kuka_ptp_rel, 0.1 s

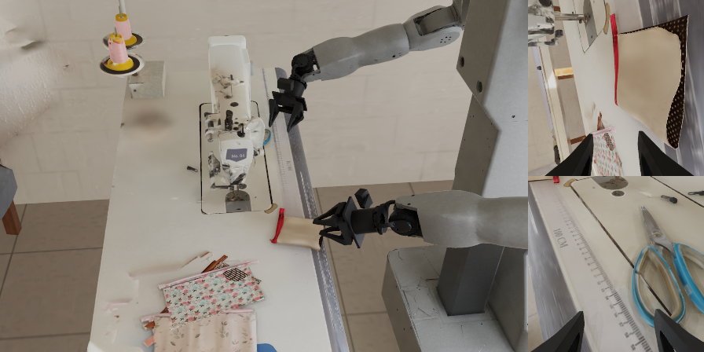R joints -1 -33 10 79 -11 -2 55, 563 -255 31, 44 78 -44, 87 -50 -1, 54. L joints -4 49 -33 -103 -49 7 7, 528 214 61, 80 -40 -44, -40 20 -90, 35. Torso joints -240. Base. Camera 789 1320 1129, -9 -77 -63, -99 11 0

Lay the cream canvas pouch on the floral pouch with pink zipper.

R: GRIP(55.7)
L: GRIP(35.7)
SET_base({forward 3.2, left -3.6, turn_left 0.00})
